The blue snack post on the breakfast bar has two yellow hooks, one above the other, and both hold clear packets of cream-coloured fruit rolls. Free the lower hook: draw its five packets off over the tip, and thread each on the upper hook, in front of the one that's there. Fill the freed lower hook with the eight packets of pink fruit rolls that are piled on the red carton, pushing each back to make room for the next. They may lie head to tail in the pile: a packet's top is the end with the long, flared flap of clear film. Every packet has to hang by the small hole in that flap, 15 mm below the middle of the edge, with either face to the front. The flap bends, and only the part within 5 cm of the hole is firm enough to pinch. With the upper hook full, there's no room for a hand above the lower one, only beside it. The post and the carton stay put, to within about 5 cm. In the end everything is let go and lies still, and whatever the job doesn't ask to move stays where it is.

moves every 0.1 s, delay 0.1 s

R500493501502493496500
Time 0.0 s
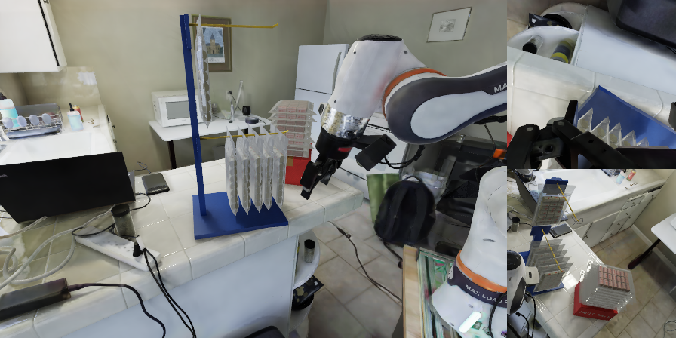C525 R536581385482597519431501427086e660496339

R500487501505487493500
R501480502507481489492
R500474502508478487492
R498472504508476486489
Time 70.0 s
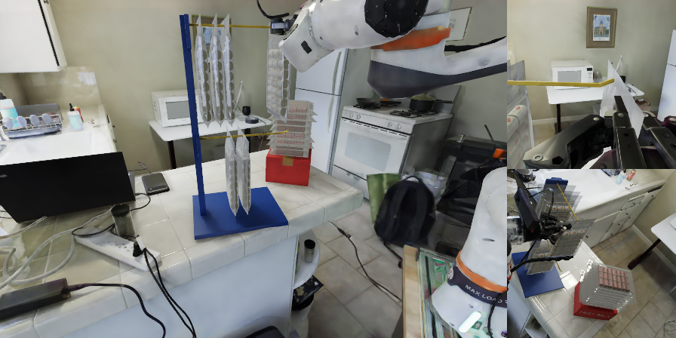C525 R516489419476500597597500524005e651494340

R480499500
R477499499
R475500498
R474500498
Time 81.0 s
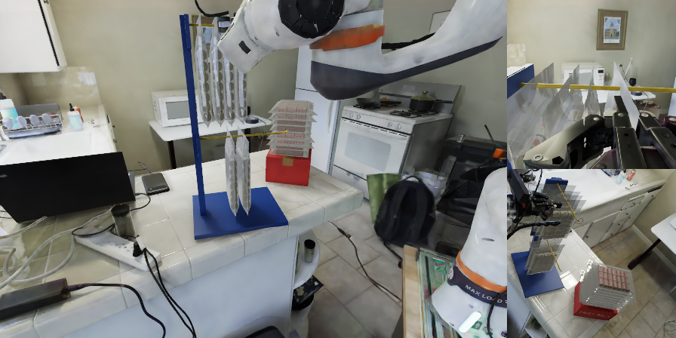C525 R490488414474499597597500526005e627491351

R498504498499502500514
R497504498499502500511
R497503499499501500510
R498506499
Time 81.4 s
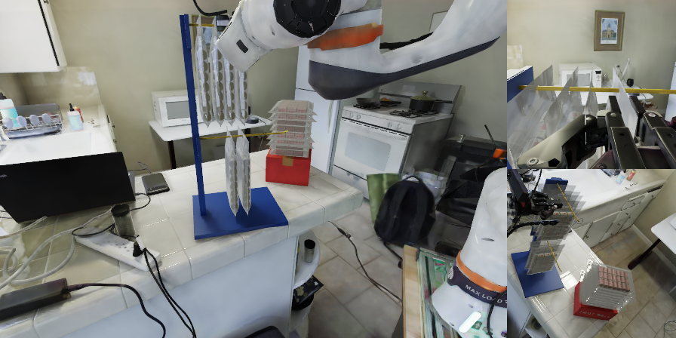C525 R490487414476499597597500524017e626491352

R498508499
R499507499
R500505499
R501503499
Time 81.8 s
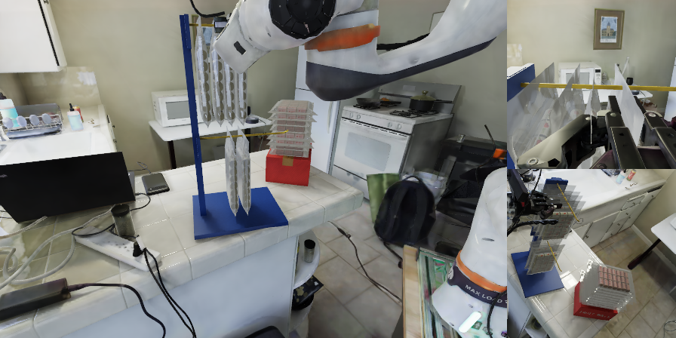C525 R489489414476500597597500524016e625491352

R502501500
R502501500
R502501501
R502501501
R502501501
R502501500
hold
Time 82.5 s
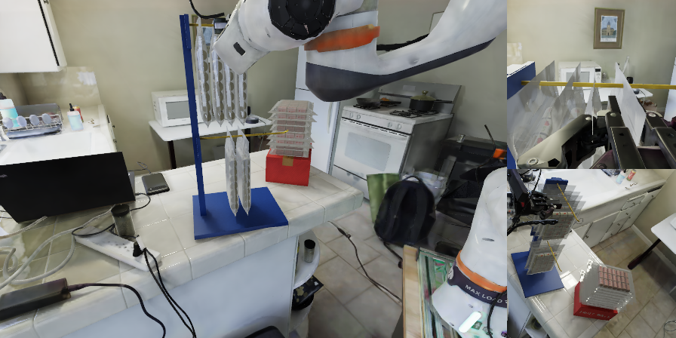C525 R489489414476500597597500524016e625491352

hold
hold
hold
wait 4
R502500494
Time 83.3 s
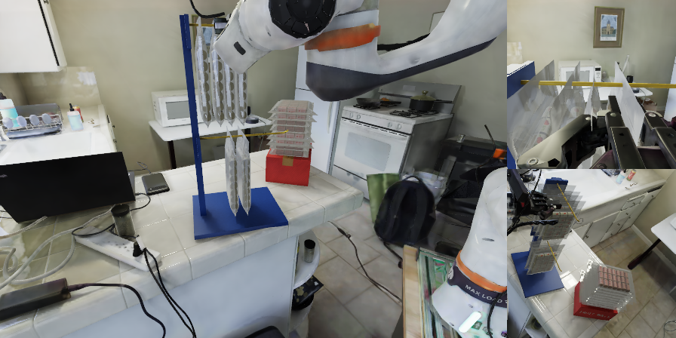C525 R489489414476500597597500524016e625491352

R504501488
R507501474
R511501463
R514503456
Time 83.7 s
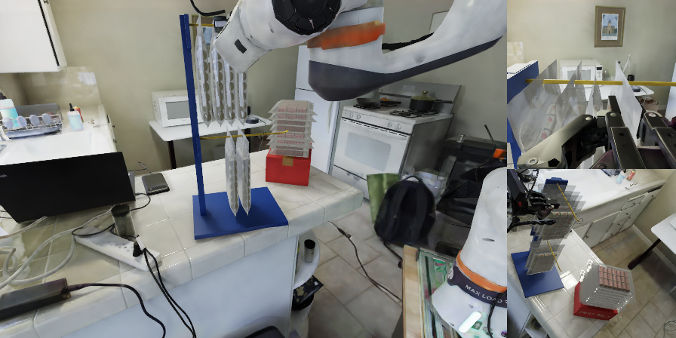C525 R489489410476501597597501524016e626491351

R516506453
R514520464
R512533475
R509536487
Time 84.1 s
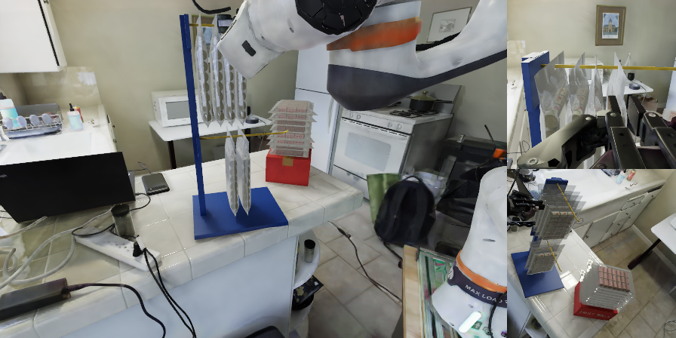C525 R493493396475501597597500525016e628491349

R507542494
R507544497
R507547497
R505535497
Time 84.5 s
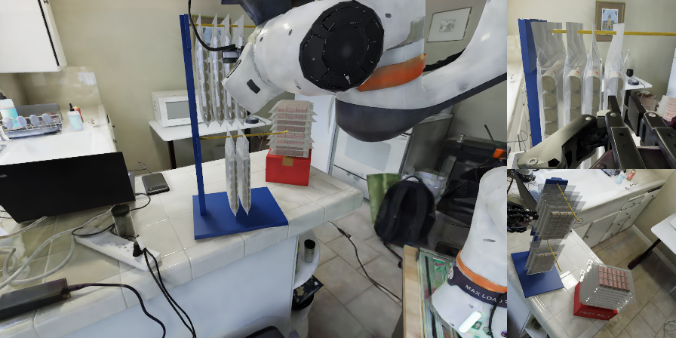C525 R494506395476502597597500524016e629491348

R504536496
R503537495
R502543495
R500535495
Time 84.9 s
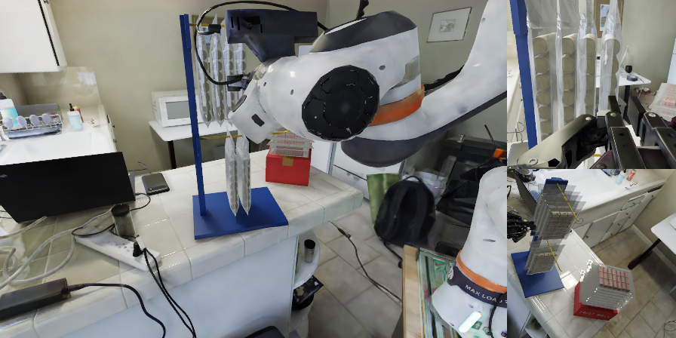C525 R496516394476502597597500524016e629491348

R499537496503500500505
R498538496503500501505
R498543495503499501500
R496534495503499501500
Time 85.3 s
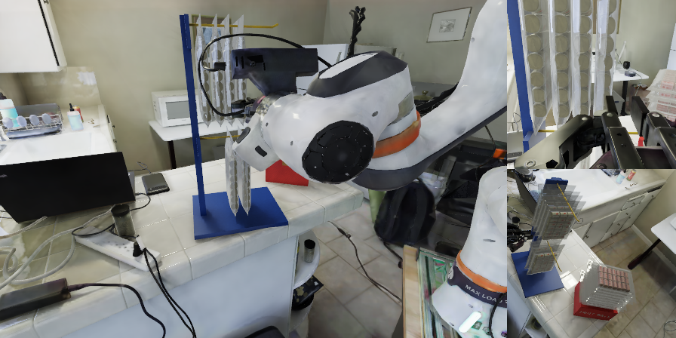C525 R498530394477503597597500523021e626492349

R496535495503499501500
R495536495503499501500
R495542495503498501500
R494534496503498501500
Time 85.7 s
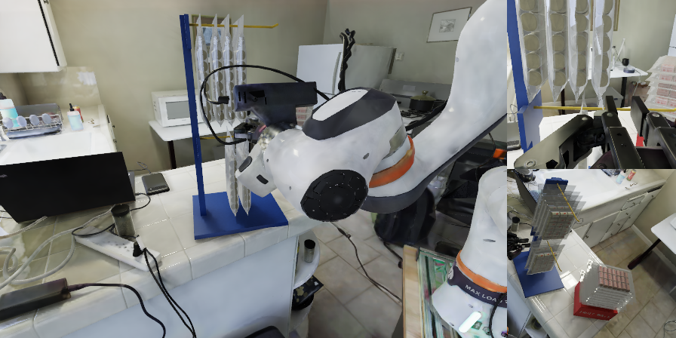C525 R499540393478502598598500522021e623492350

R493535498503498501500
R492535500502498501500
R492535500502498501500
R492528499502498501500
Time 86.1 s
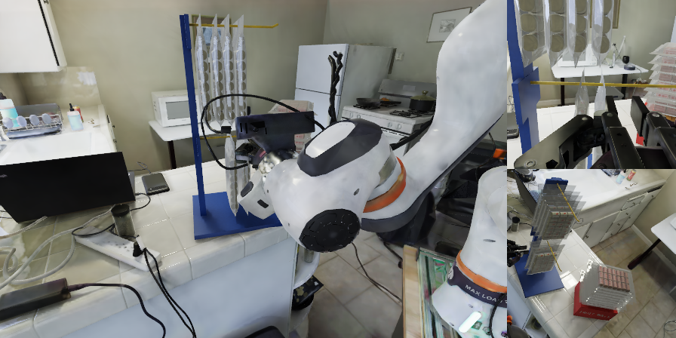C525 R499551394478502597597499522021e618493353

R490518505502498501500
R489510509503498501500
R488505513503498501500
R489503515502499502500
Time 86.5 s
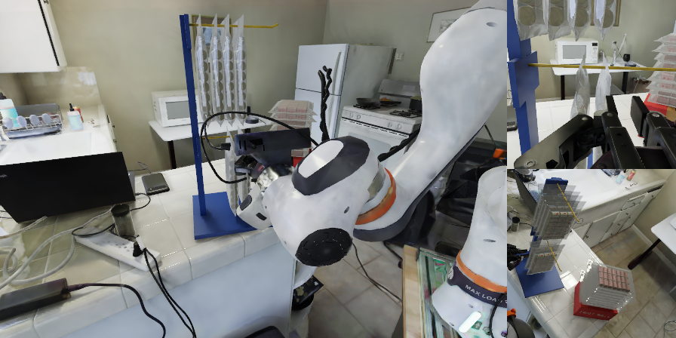C525 R498557396478502597597499523021e613494355

R489503513
R489502511
R488502510
R488501510
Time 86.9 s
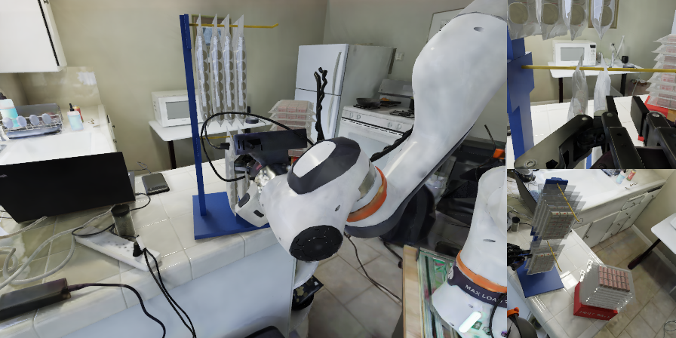C525 R498558399479501598598499521021e612494356

R487501511501497501500
R487502509500497500500
R487503506500497500500
R487503503500496500500
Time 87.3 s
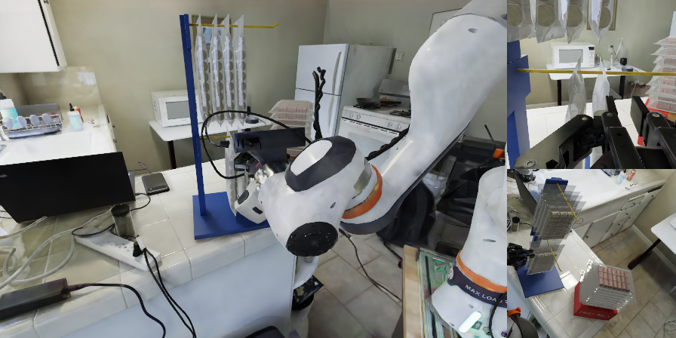C525 R498557402479500598598499521021e612494356

R487503502500496500500
R487502501500496500500
R488503502500497500500
R490503502
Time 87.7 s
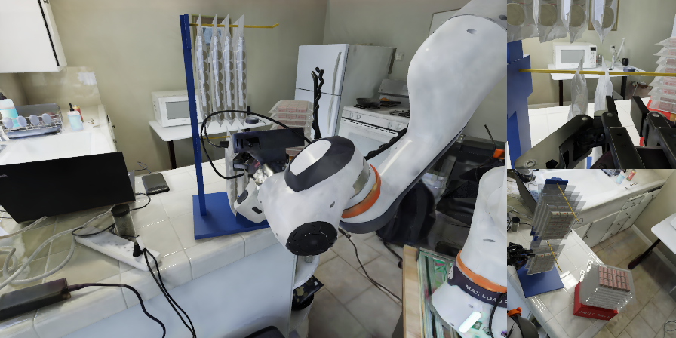C525 R497558402478500598598499522021e612494357

R493502501
R495501499
R496499498
R498498498
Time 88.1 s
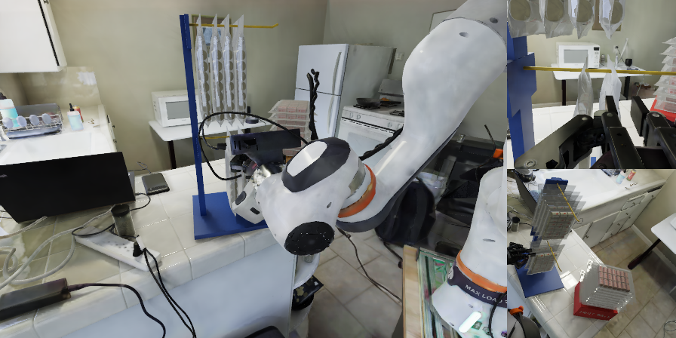C525 R495558403476500597597499524021e611495358

R499499499
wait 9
R501499502
R500499505
R499499509
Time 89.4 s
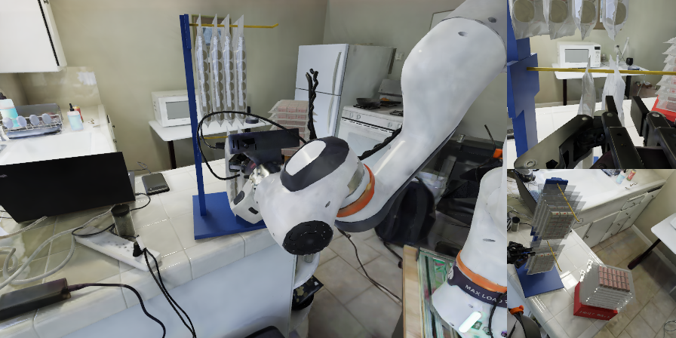C525 R495558403476500597597499524021e611495358

R498499512
R496499517
R494500519
R494501516
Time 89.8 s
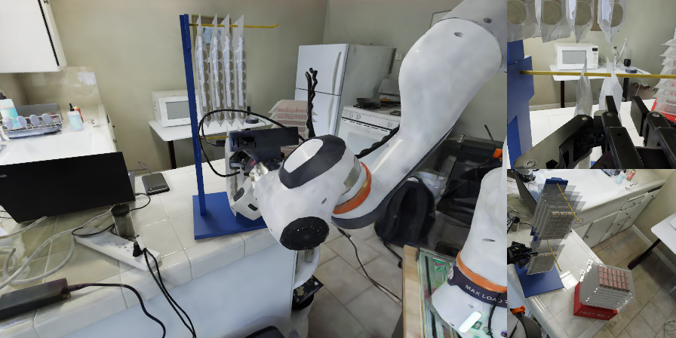C525 R495558407478499597597499522021e610495359

R493501514
R493501511
R493501510
R493501511
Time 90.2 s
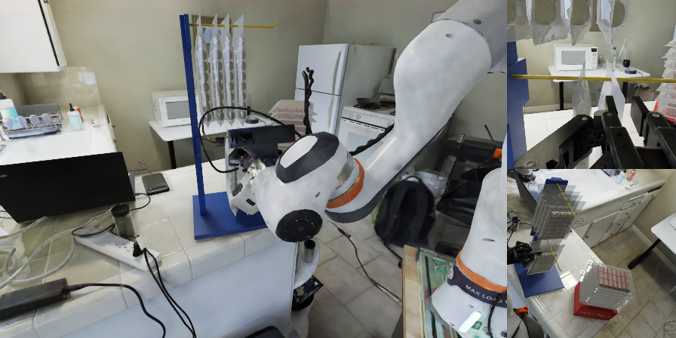C525 R494558410478499598598499522021e610495360

R494501509
R494502510
R494502509
R494502507
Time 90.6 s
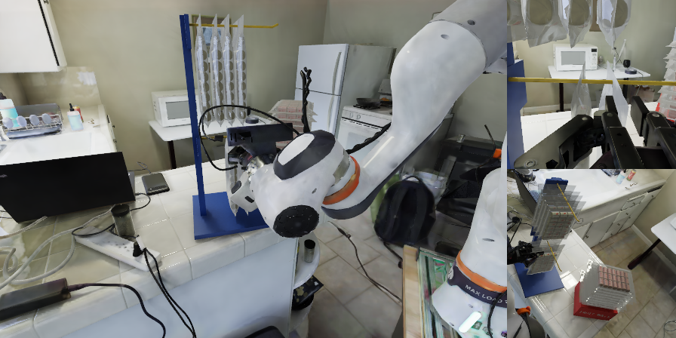C525 R494558413478499598598499522021e610495360

R495501505
R495501503
R496501502
R496501501499498500479
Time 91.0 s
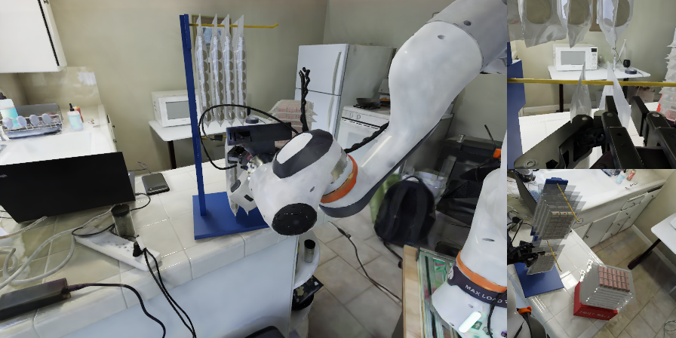C525 R493558414478499598598500522021e610495361

R496501501499498500479
R497500501499498500482
R499500501499499500493
R500499500499499500495
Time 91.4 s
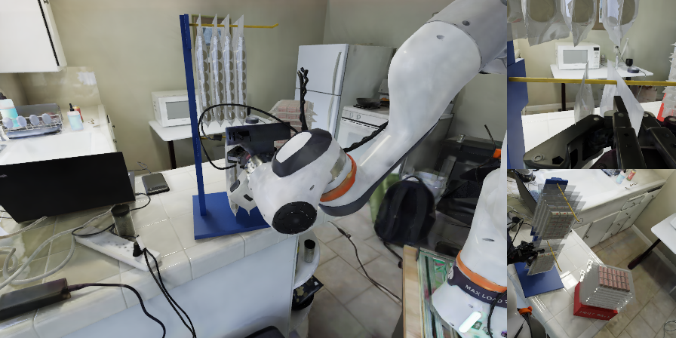C525 R492558414477500597597500523005e610495361

R501499499500500500495
R501500499500500500495
R502500499
R502500499
R502500499
R502500499
R502500499
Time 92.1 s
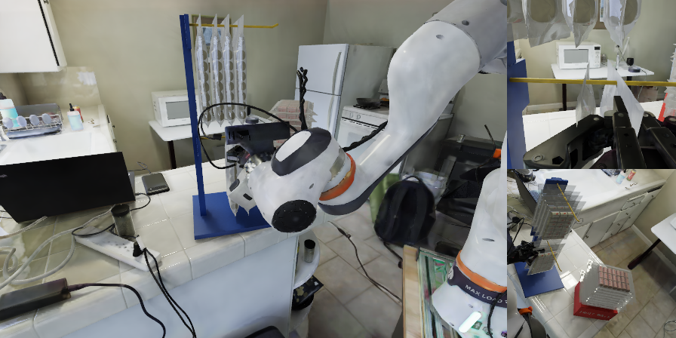C525 R492558415476500597597500524005e610495361

R502500499
R502500499
R502500499
R502500499
R502500499
R502500499
R502500499
R502500499
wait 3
R505499501
R510499501
R522499504
R533498507
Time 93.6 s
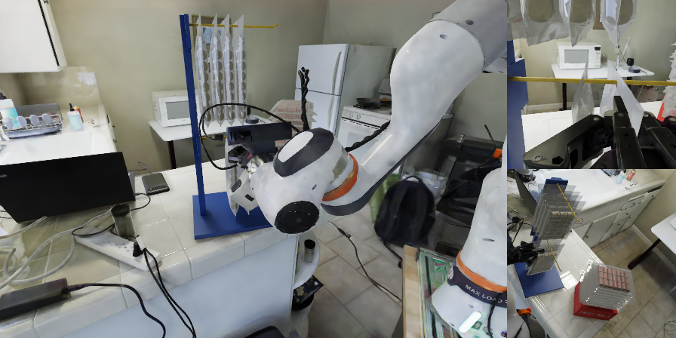C525 R493558414476500597597500524005e611495360

R543498511
R551498513
R555498514
R557498514
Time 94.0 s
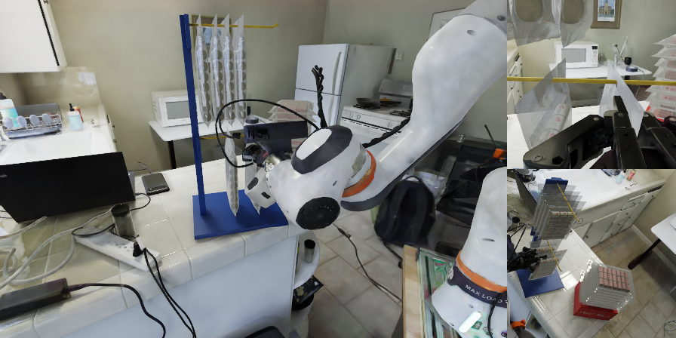C525 R503558416476501597597500524005e620492355

R555498514
R553498513
R545496511
R538493510
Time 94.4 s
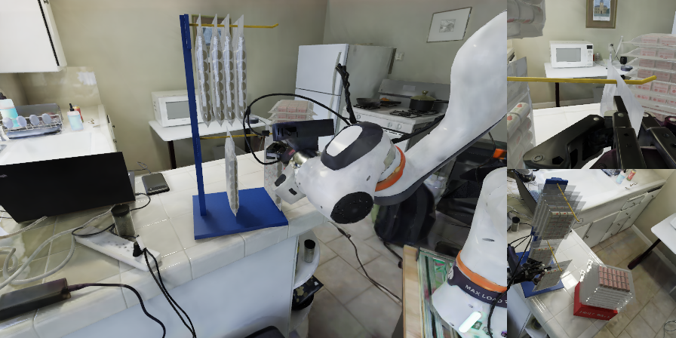C525 R518558420476501597597500524005e633491348

R533490508
R530487507
R532483506
R535480505
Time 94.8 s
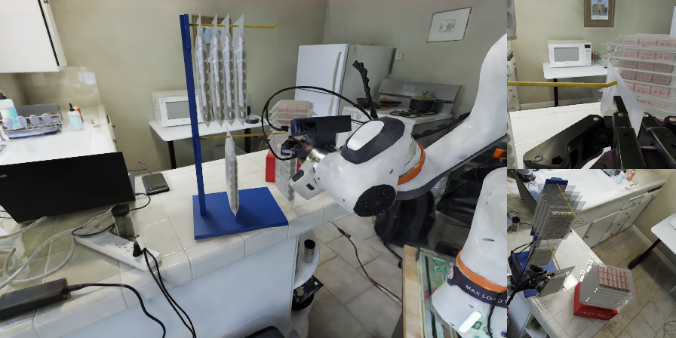C525 R528557422476502597597502524005e644492342

R528465503503500499495
R517446501504500498495
R508425499504500498495
R503412498504500498495
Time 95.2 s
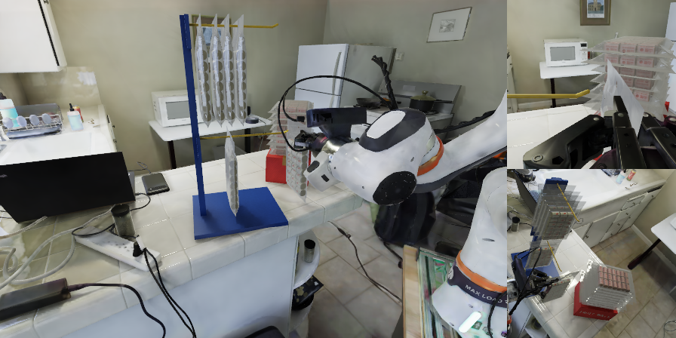C525 R534551424477503597597503523005e654495337

R499429498504500498495
R496425499504500498495
R495423500503500497495
R493414502503500496495
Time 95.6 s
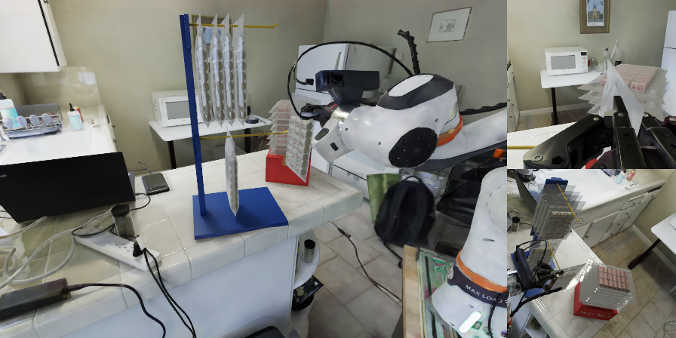C525 R536533423476501597597504524005e663499333

R493406502503500497495
R494428502503500497495
R493428501502500496495
R492427502502501496495
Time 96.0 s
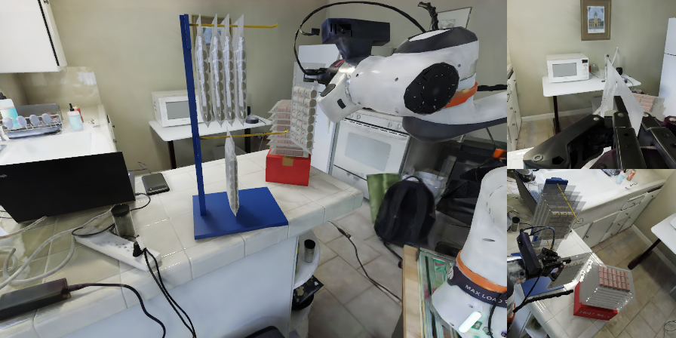C525 R536510423476501597597504524005e668501332

R476427499502501496495
R461429497503501496495
R456450497502501496495
R456470500502502495495
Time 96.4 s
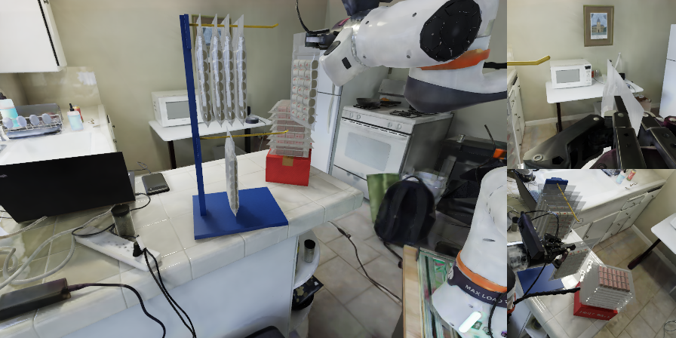C525 R532492420473500596596505527005e666500333

R462485503501504495495
R468490505502504495495
R475489505502504496495
R480487505502504497495
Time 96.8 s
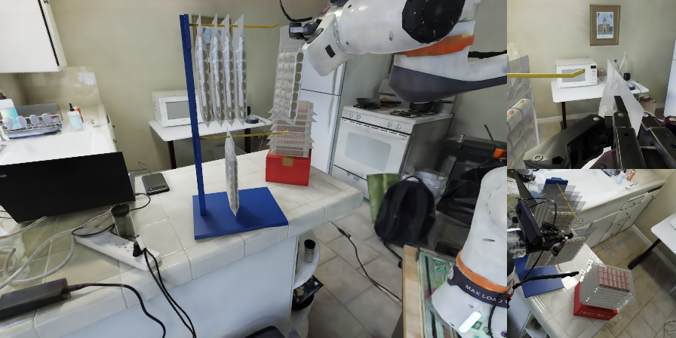C525 R524491419473502596596503527005e660497336

R483485505503505497495
R484485505503505497495
R483486504503505497495
R485487505503504498495
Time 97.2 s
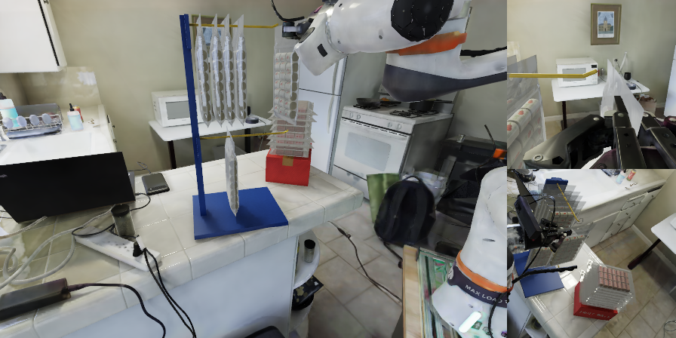C525 R521491419473502596596503527005e657495338

R488487506503504498495
R491487507503504498495
R492487508503504498495
R493487507503504498495
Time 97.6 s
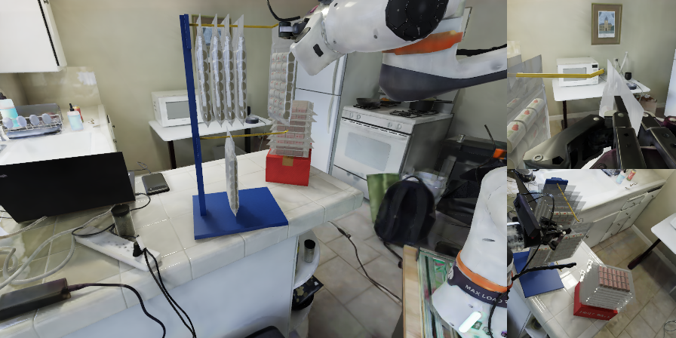C525 R520491419473502596596502527005e655495338

R493487507503504498495
R492488506503504498495
R493490504502502498495
R495493502
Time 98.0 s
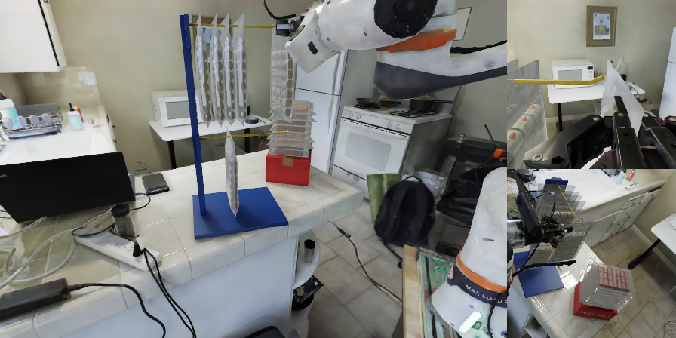C525 R519489420476501597597501524005e653494338

R498495501
R501497499
R503498499
R503500499
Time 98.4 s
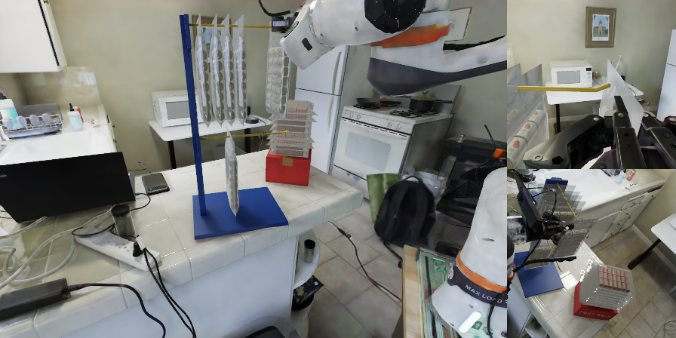C525 R517488421476501597597500524005e651494339

R503500499
R503501499
R503501499
R503501499
R503501499
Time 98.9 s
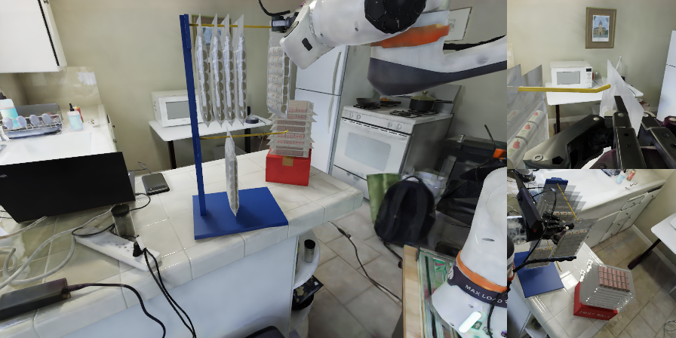C525 R517487421476500597597500524005e651494339

R503501499
R503501499
R502502499
R502503499
